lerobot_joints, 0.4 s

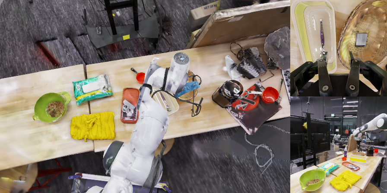R joints -26 30 5 -84 -5 112 -51, 637 -277 141, -4 -5 -100, 50 -87 3, 46. Camera 244 -139 1216, 29 3 -96, 9 -100 0
{"j1.pos": -26.2, "j2.pos": 30.1, "j3.pos": 5.0, "j4.pos": -84.2, "j5.pos": -5.2, "j6.pos": 111.6, "j7.pos": -51.4, "grip.pos": 52}

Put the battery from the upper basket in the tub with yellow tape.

{"j1.pos": -30.1, "j2.pos": 46.1, "j3.pos": 5.0, "j4.pos": -59.3, "j5.pos": -2.5, "j6.pos": 103.5, "j7.pos": -57.4, "grip.pos": 68}
